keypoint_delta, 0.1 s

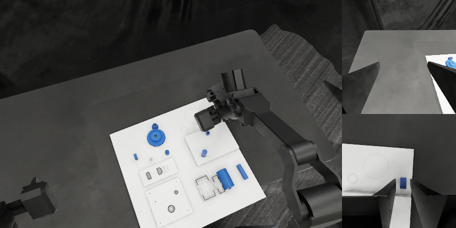R 142 739 355, -20 90 38, 89 0 46, 25. L -329 508 71, -26 66 71, 94 0 34, 86. Camera 789, -1 90 43, 100 1 0

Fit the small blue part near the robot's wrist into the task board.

R498513500498499502507500503 L500500500
